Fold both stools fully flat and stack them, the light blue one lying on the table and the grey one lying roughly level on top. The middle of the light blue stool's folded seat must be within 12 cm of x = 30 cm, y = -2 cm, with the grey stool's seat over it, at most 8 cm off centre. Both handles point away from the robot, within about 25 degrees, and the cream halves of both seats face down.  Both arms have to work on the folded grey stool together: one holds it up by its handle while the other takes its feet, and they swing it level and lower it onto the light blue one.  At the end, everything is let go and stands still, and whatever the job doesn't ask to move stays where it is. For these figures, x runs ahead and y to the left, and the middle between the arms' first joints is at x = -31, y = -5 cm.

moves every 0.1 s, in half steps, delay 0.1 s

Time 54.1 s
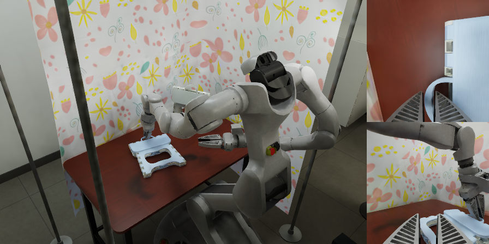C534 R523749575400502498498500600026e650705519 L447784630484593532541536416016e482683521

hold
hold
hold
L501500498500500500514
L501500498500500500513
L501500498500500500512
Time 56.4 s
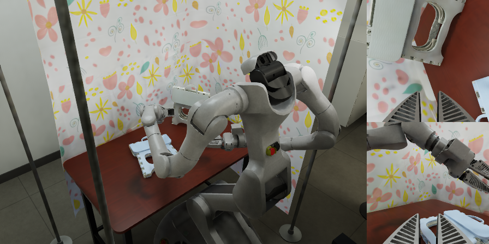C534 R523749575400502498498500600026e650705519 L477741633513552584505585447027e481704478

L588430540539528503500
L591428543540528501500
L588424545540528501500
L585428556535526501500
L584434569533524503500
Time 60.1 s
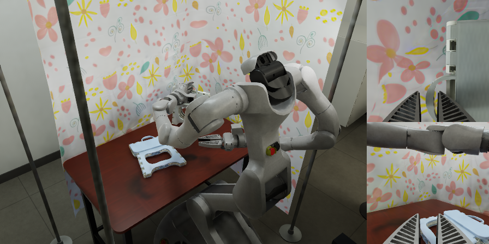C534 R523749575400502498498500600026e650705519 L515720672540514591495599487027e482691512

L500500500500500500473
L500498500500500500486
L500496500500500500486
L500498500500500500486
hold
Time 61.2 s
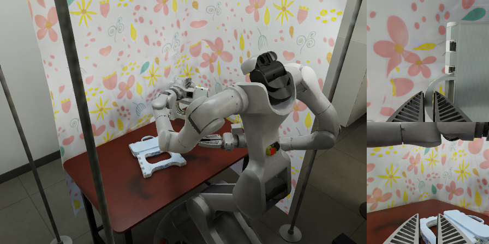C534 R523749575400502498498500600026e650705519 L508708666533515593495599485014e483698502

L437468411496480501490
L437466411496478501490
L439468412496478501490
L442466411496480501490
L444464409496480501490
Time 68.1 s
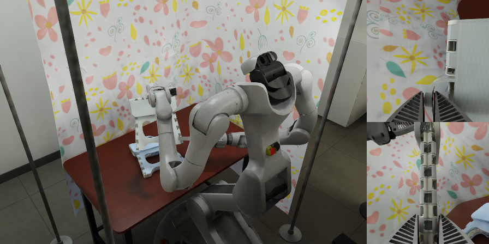C534 R497749581402487487482561577029e632716539 L461699613480543588516590460015e487708465

R516530484470496488490 L480574529478494490490e458476543
R514528484471496486490 L477576524477494492490
R515526486470496488490 L479576525477494492490
R515526486470494488490 L480578521477494492490
R515526486470494488490 L482580517477494492490e466472544
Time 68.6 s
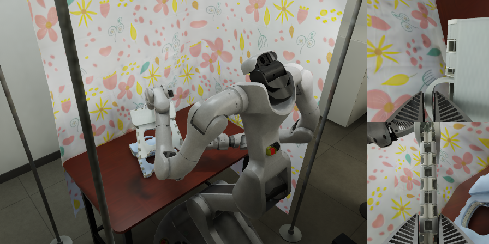C534 R499757578401495485487582556029e636715540 L457722621481562576526578443015e480704478

R513524487472496489490 L483580513477494492490e463466540
R512522489472496489490 L478578509477492492490
R512520489472496490490 L477580505475492492490
R512520489472494489490 L482580504475494492490e477468549
R510520491472494489490 L485580501475494492490e473460550
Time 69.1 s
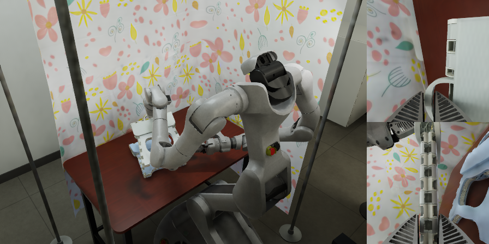C534 R502763574402501482494594534029e636715542 L456744623484578560535562429015e475698489

R510518491472496489490e488504504 L480578497473494491490
R511520491472496490490e484504503 L481580494472494490490
R510524489468496489490 L486584491471494492490
R510532491476496490490 L490576492477496494490
R506536494484498492490 L493564496483498494490e488460542
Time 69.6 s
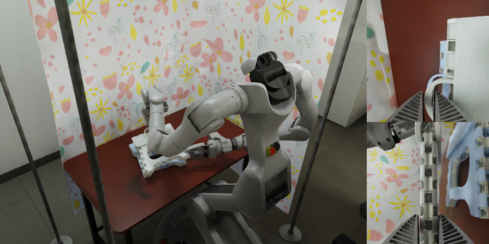C534 R504768572403504478502599513029e634715544 L454764621489590542542542420015e472691500

R504530495489498496490 L494544498491500497490e484464528
R501520496492498499490 L483524494492498499490
R501512496 L484514492
R502508494 L491506495
R503506492 L495502496
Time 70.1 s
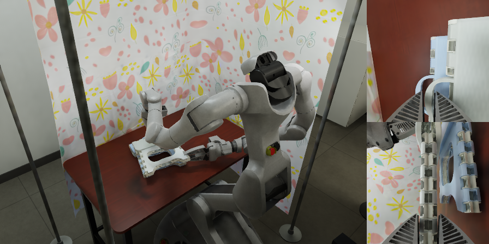C534 R504773573403505477503600506029e630716547 L454772621491593535544535417016e471685507

R503506492 L495502496
R503506492 L495502496
R503506492 L495502496
R503506492 L495502496
R503506492 L495502496
R503512492501500492528 L495506496499500504490
R503516491503500486528 L495508496498500506490
R506516496504500480520 L499512496496500507490
R506520500506500477505 L503514492494500506490e497484514
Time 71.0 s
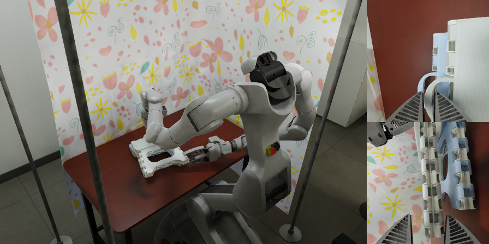C534 R504775571404512477511599508053e632716545 L452773622488593535543537417016e471685507

R527516503503504478500 L503514492494500506490e493480515
R546510503503508480500 L496508492494500504490
R568504498501512485500 L496504494
R583498497501516492500 L498504493
R572488493499516496500 L500502494
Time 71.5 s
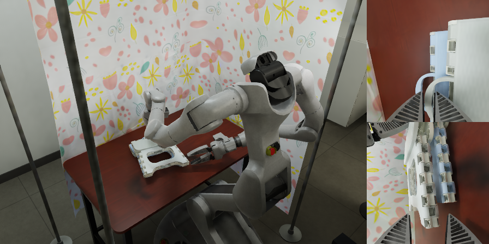C534 R515777573405528484527596510055e642712537 L453774622485593533541536416015e470682509

R553474486499514497500 L501502492e489484502
R532474487498512499500 L501502492e484480503
R522482491498508499500 L498498493
R513490498 L498500493
R508496503 L501502492
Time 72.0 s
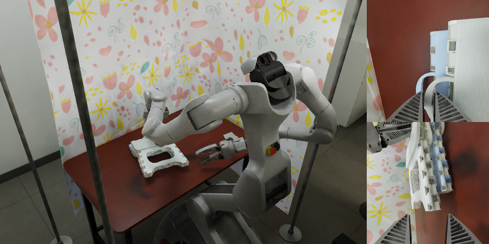C534 R523772570405529491529595507055e651707527 L452774622484593533541536416015e469680510

R505500504 L503504492
R504500506 L503506492
R502500507 L503506492
R502498507 L503504492
R503498505 L502504494
hold
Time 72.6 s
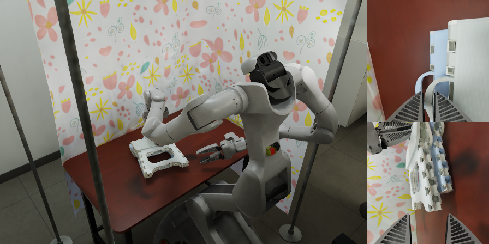C534 R523772571405529492529595507055e651706527 L452774621485593532541536416015e469680510

hold
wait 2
L500502500500500500514
L500502500500500500508
L502500501500500500507
hold
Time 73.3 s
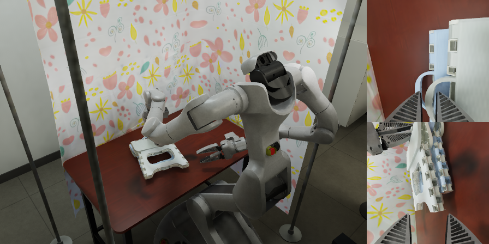C534 R523772571405529492529595507055e651706526 L452774621484593532541536416022e469680510

hold
hold
L504482493
L509464486
L507440479507500504500
L508426475513500506500e462486449
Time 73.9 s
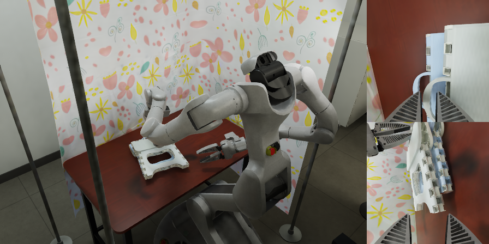C534 R523772571405529492529595507055e651706526 L455768618484593533540536416022e467680506

L508442477516500508500e462486445
L494452487520498511500
L494468494516498510500
L500484494511500506500
L498490499508500503500e487486487
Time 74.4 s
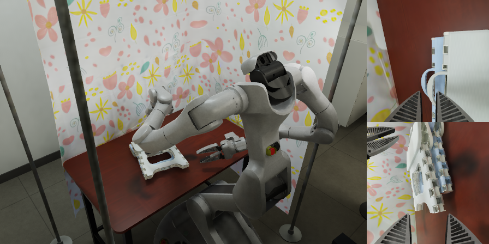C534 R523772571405529492529595507055e651706526 L457758614479588543538548421022e462679496

L496494501e489482496
L487486506
L491488508
L496492505
L498494506
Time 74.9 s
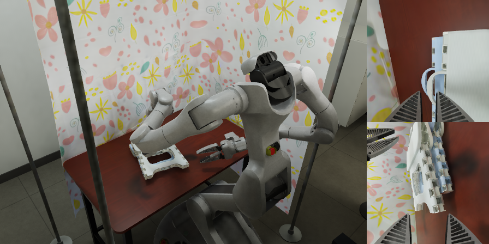C534 R523772571405529492529595507055e651706526 L457758614479587544538549422022e460678495

L498494506
L499496504
hold
hold
hold
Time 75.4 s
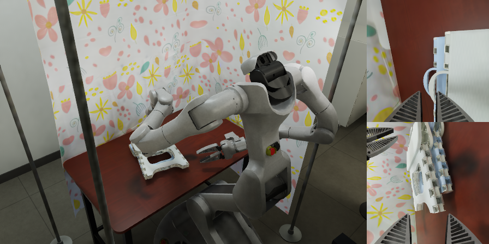C534 R523772571405529492529595507055e651706526 L456758614478587545538550422022e460678495

hold
hold
hold
hold
hold
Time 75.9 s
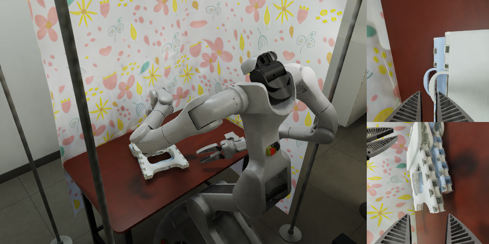C534 R523772571405529492529595507055e651706526 L456758614478587545538550422022e460678495

hold
hold
hold
hold
hold
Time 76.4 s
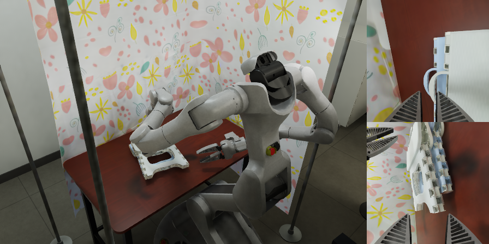C534 R523772571405529492529595507055e651706526 L456758614478587545538550422022e460678495

done
